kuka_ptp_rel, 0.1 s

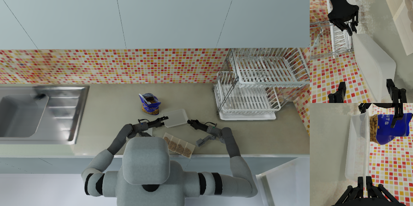R joints 2 51 -14 -79 -62 -54 -18, 444 -238 50, 51 84 -20, 9 18 98, 6. L joints -18 26 40 -95 60 -29 -16, 445 -77 63, 39 -89 -24, -6 24 -97, 72. Camera -120 -24 1184, 54 1 -84, 0 -100 -1

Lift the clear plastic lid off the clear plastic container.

R: PTP_REL {A1 0.75, A2 0.56, A3 -1.85, A4 0.86, A5 -0.07, A6 0.59, A7 -3.40}
R: GRIP(0.0)
L: PTP_REL {A1 -0.02, A2 -0.09, A3 0.06, A4 0.02, A5 0.05, A6 0.11, A7 -0.01}
